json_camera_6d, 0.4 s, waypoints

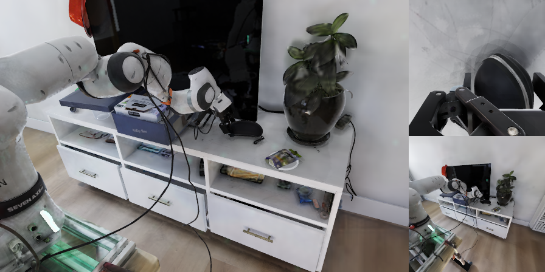R 134 -30 1286, 48 66 58, 20 -72 66, 74. Camera 700, -7 -84 -54
{"arm": {"position": [0.134, -0.030, 1.286], "rotation": [-0.854, 0.201, 0.480, 0.200, -0.725, 0.659], "gripper": 0.074}}

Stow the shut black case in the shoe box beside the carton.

{"arm": {"position": [0.135, -0.031, 1.286], "rotation": [-0.858, 0.198, 0.474, 0.198, -0.724, 0.661], "gripper": 0.028}}
